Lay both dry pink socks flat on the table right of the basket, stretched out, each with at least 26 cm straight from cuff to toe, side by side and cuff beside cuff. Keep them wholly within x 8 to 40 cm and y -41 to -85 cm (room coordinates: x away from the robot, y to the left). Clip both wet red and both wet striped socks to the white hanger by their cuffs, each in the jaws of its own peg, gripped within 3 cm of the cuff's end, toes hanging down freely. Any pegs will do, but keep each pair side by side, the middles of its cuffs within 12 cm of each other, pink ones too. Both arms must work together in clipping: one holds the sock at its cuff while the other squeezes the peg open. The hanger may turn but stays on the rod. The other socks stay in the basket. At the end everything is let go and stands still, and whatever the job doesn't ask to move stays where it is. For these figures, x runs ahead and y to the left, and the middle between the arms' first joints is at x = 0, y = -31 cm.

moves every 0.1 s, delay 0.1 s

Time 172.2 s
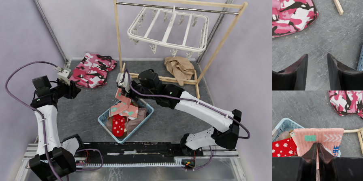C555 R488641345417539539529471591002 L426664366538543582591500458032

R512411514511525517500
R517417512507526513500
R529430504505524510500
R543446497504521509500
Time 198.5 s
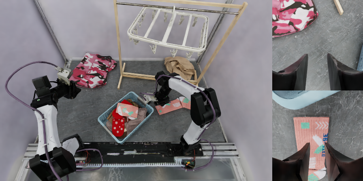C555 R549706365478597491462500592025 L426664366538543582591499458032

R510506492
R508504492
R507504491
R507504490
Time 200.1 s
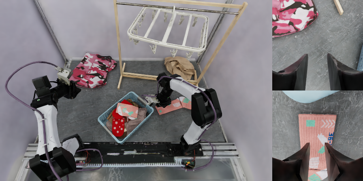C555 R551708363480597489460502592025 L426664366538543582591499458032

hold
R499503500
R499506500
R498507500
R497509502
R496509504502501501500
R495509505502502501500
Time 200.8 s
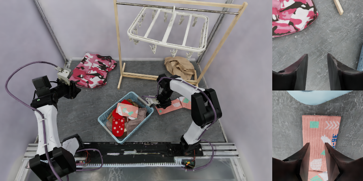C555 R552710362480597487460504592025 L426664366538543582591499458032

R495510506502502501500
R494511507502502501500
R494511506502502501500
R495513505
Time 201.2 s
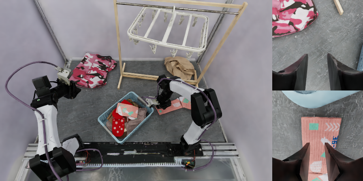C555 R552711362480597488461503592025 L426664366538543582591499458032

R495514505
R495514505
R495514506
R495515506
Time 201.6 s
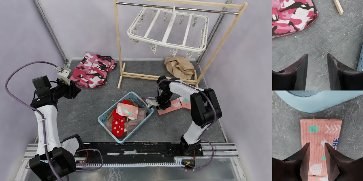C555 R552713362479597489461502592025 L426664366538543582591499458032

R495515505
R495516504
R496516504
R496515505
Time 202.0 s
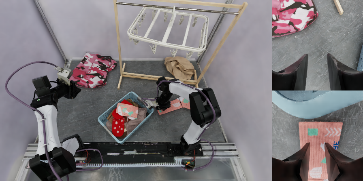C555 R552716362479597489461502592025 L426664366538543582591499458032

R495516505
R495516505
R496515504
R496516504
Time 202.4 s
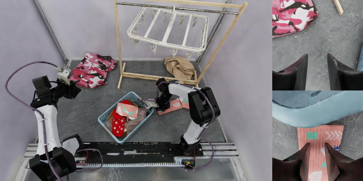C555 R552719362479597489461502592025 L426664366538543582591499458032

R496516504
R500500500500500500500
R500500500
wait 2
R499503500
R500505498
R500505498500500500495
R500505498500500500495
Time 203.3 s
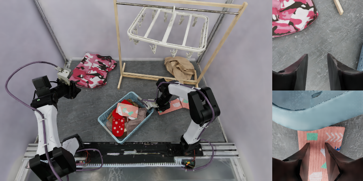C555 R552719362479597490461502592025 L426664366538543582591499458032

R500505498500500500495
R500505499500500500490
R500505499500500500495
R500505499499500500490
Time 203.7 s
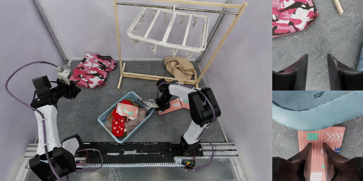C555 R552719362479597491461500592015 L426664366538543582591499458032

R500505498499500499493
R500504498499500499495
R500504497498500499495
R501504497498500499495
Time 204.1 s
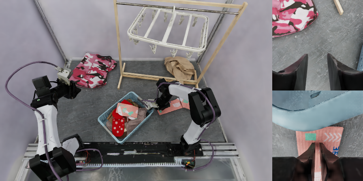C555 R552719362478597491461500592007 L426664366538543582591499458032

R501504497498500499495
R501504497
R502504497
R501504497
R501504497498500499505
R501504497
R501504497
R501504497
R501504497
R501504497
R501504497
R501504497
R502494497498500501500
R502485497497500502500
R504474496494501509500
R504464495491500516500
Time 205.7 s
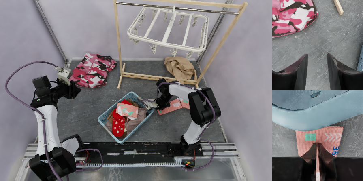C555 R552718361478597488461503592002 L426664366538543582591499458032

R503453501492502524500
R498446506495501528500
R495442504500504530500
R494440502503506529500
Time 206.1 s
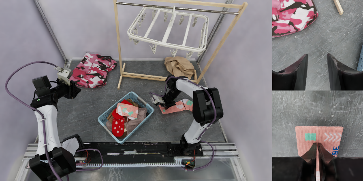C555 R557710361459589481467506594002 L426664366538543582591499458032

R494440501508511527500
R495440504511514524500
R495441506513517522500
R496444505513519521500
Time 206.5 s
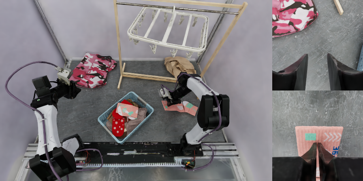C555 R558699360443581491478495598002 L426664366538543582591499458032

R497447502511521519500
R497448501510522519500
R496445503511523517500
R496443505512523516500
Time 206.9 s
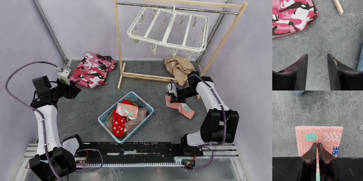C555 R560685359432572514503484599002 L426664366538543582591499458032

R494439505512524515500
R494437505511525514500
R494435505510526513500
R495432506511527512500
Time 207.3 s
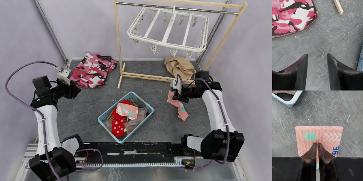C555 R560672358432565535528479594002 L426664366538543582591499458032

R497429508512528511500
R498424509514528509500
R495421503515528508500
R493420498515528508500
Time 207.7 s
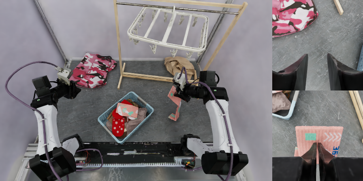C555 R559658356439559553551478583002 L426664366538543582591499458032

R487427487514524507500
R484433480513522506500
R483443477512519506500
R485450476510519506500
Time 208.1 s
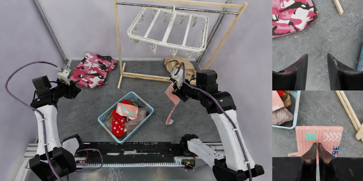C555 R549644347444556562558473577002 L426664366538543582591499458032

R496458485509519506500
R497460488509520507500
R494458488509520509500
R494461491509517509500
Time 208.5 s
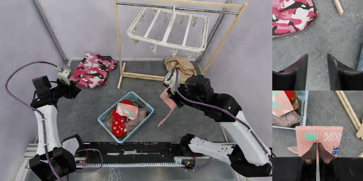C555 R543639338449556566560469573002 L426664366538543582591499458032

R487462503511513513500
R485466517512513517500
R477467524514507520500
R464469527515501522500
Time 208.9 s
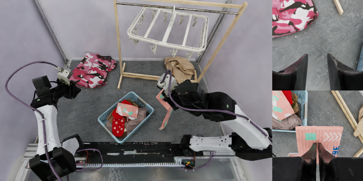C555 R538637338452552571565466568002 L426664366538543582591499458032

R461469528515497523500
R463464527516495523500
R465460523515494522500
R472459516514494520500
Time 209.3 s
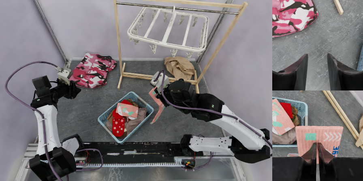C555 R530640345447544573565466568002 L426664366538543582591499458032

R475459513513495518500
R480462511512496517500
R482463511511497516500
R484465511511497516500
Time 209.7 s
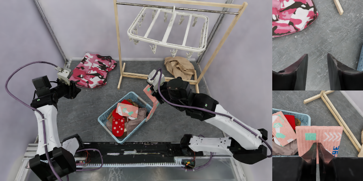C555 R524638348442538572564467569002 L426664366538543582591499458032

R485465511510498515500
R486465510510498515500
R487464510511498515500
R488465509510498514500
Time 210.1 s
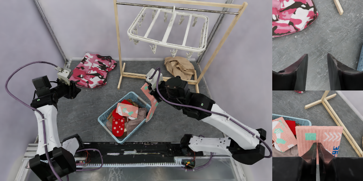C555 R521638350439535571564467570002 L426664366538543582591499458032

R491466507510499513500
R493464506509499513500
R495464505509500512500
R496465504508500512500
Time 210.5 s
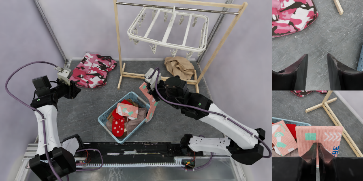C555 R520638351438533571563467571002 L426664366538543582591499458032

R497466504508501512500
R497466504508501512500
R498467504508501511500
R499471503507500510500
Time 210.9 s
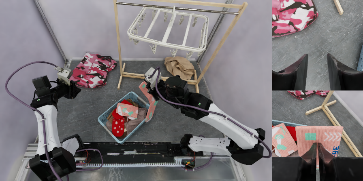C555 R519636352437530571564468570002 L426664366538543582591499458032

R500475502505500508500
R500481501504500506500
R499488500502500504500
R499494500
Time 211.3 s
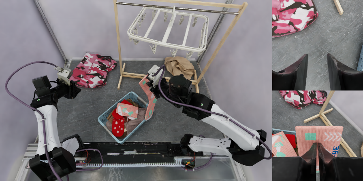C555 R519631352435522573566468568002 L426664366538543582591499458032

R500498499
hold
hold
hold
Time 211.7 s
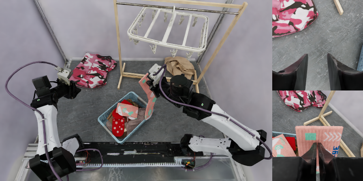C555 R519629352435520573566469568002 L426664366538543582591499458032

hold
R500502500
R499490501
R498479502
R504469504499502499500
R510472506498504497500
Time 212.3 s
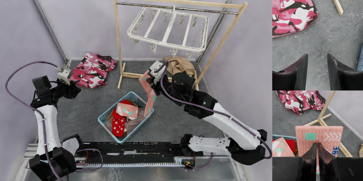C555 R519621353434516574568470567002 L426664366538543582591499458032

R526490508497509495500
R538505509496512493500
R546517510495514492500
R538517507496512493500
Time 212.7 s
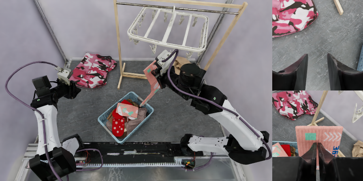C555 R525614355440516578572470562002 L426664366538543582591499458032

R539514507496512495500
R539513507497513495500
R544515510496514495500
R535515508496511495500
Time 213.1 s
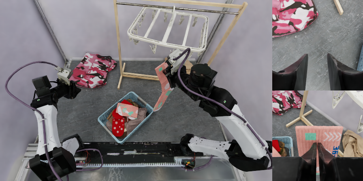C555 R540614357452517586581469550002 L426664366538543582591499458032

R535516506496511495500
R534518505495510495500
R540519505496511495500
R531521505495509494500
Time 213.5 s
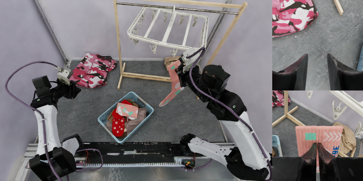C555 R554612358466515593588470537002 L426664366538543582591499458032

R528525502494508494500
R528530502493507495500
R536534503493510495500
R529531502493508495500
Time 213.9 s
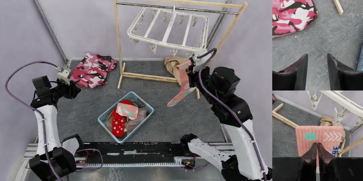C555 R567614358480514597592469524002 L426664366538543582591499458032

R525530500493506496500
R525530501493505497500
R535534502493509497500
R526530502493506498500
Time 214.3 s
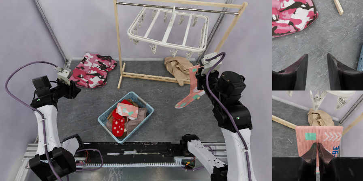C555 R577617356491515598594468513002 L426664366538543582591499458032

R521529501493503499500
R522528502494502500500
R533532502494506500500
R522527503494502500500
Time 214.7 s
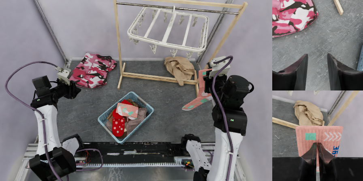C555 R591622354508517598595468498002 L426664366538543582591499458032

R518524502495498500500
R519523501496497500500
R524525500496500501500
R526528497495498502500
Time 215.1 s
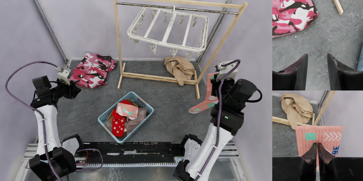C555 R602625351518519596594467489002 L426664366538543582591499458032

R522526496496494502500
R515522498497494502500
R514527499495493504500
R509529501495490505500
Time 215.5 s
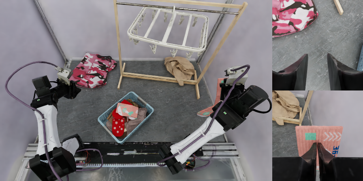C555 R609627348521519596592464487002 L426664366538543582591499458032

R515528498495493506500
R512528499495495507500
R506527500496494508500
R503525500496494508500
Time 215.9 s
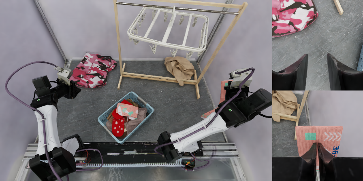C555 R614629347521520596592462488002 L426664366538543582591499458032

R505525498497495508500
R506526498496496509500
R505525499497496509500
R504524499497496509500
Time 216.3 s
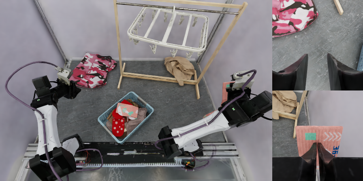C555 R617631345521521595592462489002 L426664366538543582591499458032

R503522499497496508500
R503522499498497509500
R500520500498497509500
R498518501499497509500
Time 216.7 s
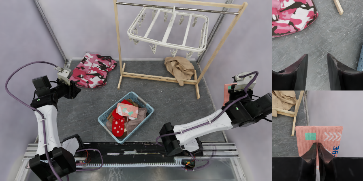C555 R620632344521522595592461489002 L426664366538543582591499458032

R496518502499496509500
R496518502499496509500
R496518502499497509500
R496518501498497510500
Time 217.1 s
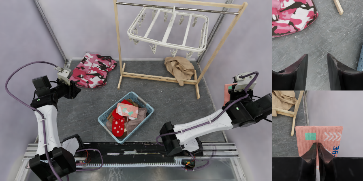C555 R619632345520522595592461490002 L426664366538543582591499458032

R497517501498498509500
R498513501499498507500
R498508500499499504500
R498502500
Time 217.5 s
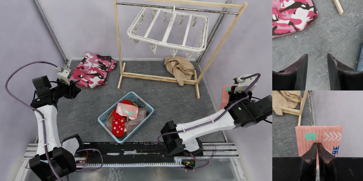C555 R619637345516525595595469492002 L426664366538543582591499458032

R498498500
R499497500
R500496500
R500496500
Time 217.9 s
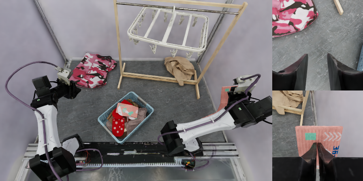C555 R618637345516525595595470492002 L426664366538543582591499458032

R500496500
R500496500
R500496500
R500496500
R500496500
R500497500
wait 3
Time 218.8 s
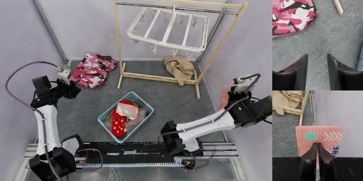C555 R618637345516525595595469492002 L426664366538543582591499458032

R498506514499497500500
R497511528499493500500
R497517540498491500500
R503523544496493501500
R509525544495496501500
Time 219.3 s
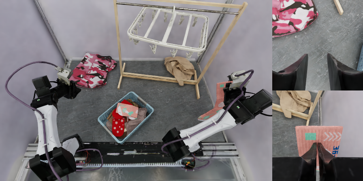C555 R613639354502526596595468507002 L426664366538543582591499458032

R511525544496497500500
R503528540495493498500
R496530536494490497500
R494525526495491496500
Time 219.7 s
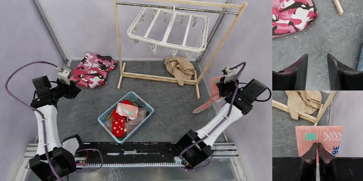C555 R614645366492531595594471518003 L426664366538543582591499458032

R488528521493488495500
R484531519492485494500
R477536521490480494500
R473539521489478494500
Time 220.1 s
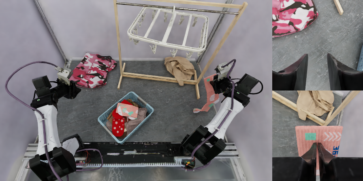C555 R609653373478538590590472534003 L426664366538543582591499458032

R470535518490477493500
R468532515492477493500
R476522509494483494500
R474523505495484494500
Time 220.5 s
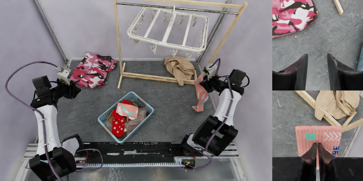C555 R599665380458549576577475559003 L426664366538543582591499458032

R471524503495483493500
R472523503495484493500
R469529503493483493500
R471533502492484493500
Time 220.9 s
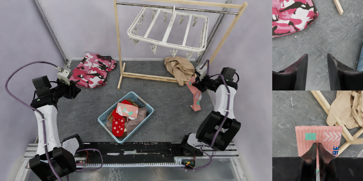C555 R591671382447553566565475572003 L426664366538543582591499458032

R474529502494485493500
R472530502494484492500
R471531502493484492500
R474529501493485492500
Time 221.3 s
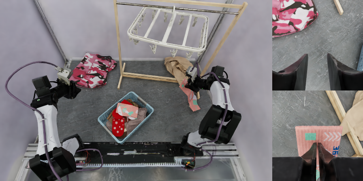C555 R582680384440559553550476583003 L426664366538543582591499458032

R472531498493484491500
R473531494493484489500
R477526493495486490500
R476529489494485488500
